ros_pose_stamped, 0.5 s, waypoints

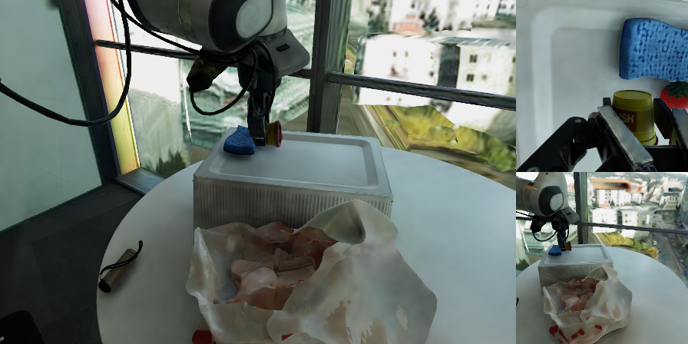R 638 236 215, 25 21 -95, 75 58 33, 41. Camera 198 -225 466, 60 65 -47, 73 -68 0
pose: {position: {x: 0.6379, y: 0.2355, z: 0.2146}, orientation: {x: 0.434, y: 0.886, z: 0.151, w: 0.068}}
gripper: {position: 0.0415}

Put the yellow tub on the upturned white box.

pose: {position: {x: 0.6651, y: 0.2466, z: 0.1789}, orientation: {x: 0.450, y: 0.876, z: 0.155, w: 0.080}}
gripper: {position: 0.0558}
